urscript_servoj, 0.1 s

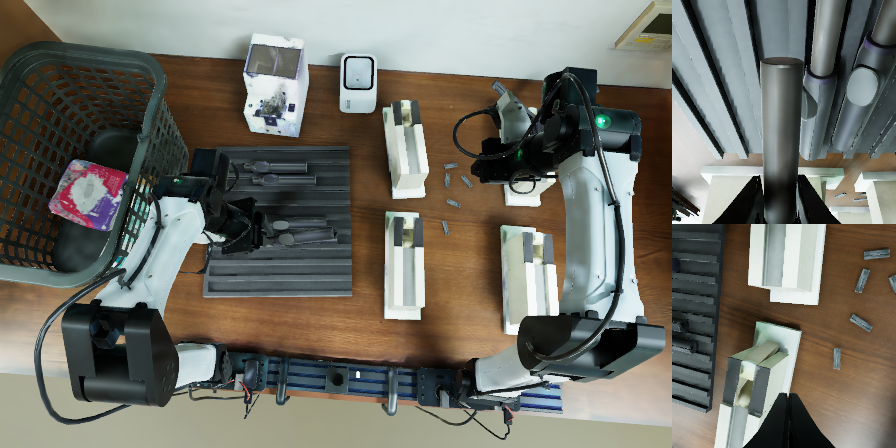R joints -4 102 107 -82 -21 -9, 372 -207 254, 23 35 -91, 19 -93 -31, 0. L joints -1 87 59 -60 28 -94, 255 167 117, 1 -48 -88, 100 6 -2, 15. Camera 51 20 897, 30 2 -95, 7 -100 1
servoj([-0.0654, 1.7758, 1.8632, -1.4347, -0.3685, -0.1548]) # right
rq_move(255) # right
servoj([-0.0103, 1.5237, 1.0293, -1.0541, 0.4951, -1.6491]) # left
rq_move(215) # left

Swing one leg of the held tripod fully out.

servoj([0.0140, 1.7167, 1.8125, -1.4552, -0.4480, -0.0893]) # right
servoj([0.0365, 1.5544, 1.0944, -1.1118, 0.6786, -1.5642]) # left
rq_move(255) # left
